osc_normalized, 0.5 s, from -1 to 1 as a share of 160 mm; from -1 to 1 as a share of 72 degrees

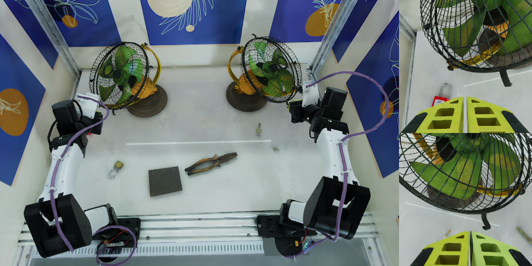R 376 -346 213, 81 23 -54, 25 -97 -4, 0. L 363 364 201, 83 1 -55, -14 -96 -22, 0. Camera -178 -13 962, 51 0 -86, -2 -100 -2

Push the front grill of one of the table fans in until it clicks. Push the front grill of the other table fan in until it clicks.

[0.563, -0.176, 0.391, -0.049, -0.007, 0.143, 1.00, 0.545, 0.074, 0.460, -0.068, 0.057, -0.136, 1.00]
